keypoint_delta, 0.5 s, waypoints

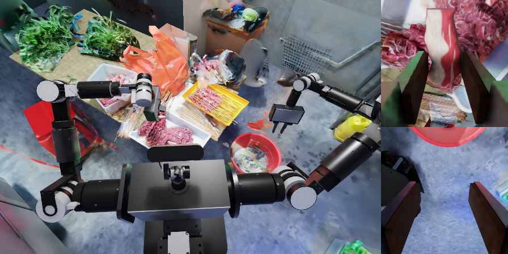R 474 956 542, -4 97 -26, 99 0 -13, 36. L -169 852 568, 2 100 9, -9 9 -99, 24. Camera 1048, 0 86 51, 100 0 0

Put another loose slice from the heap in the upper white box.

R500500500496500500505500499 L468466503507499506501500497
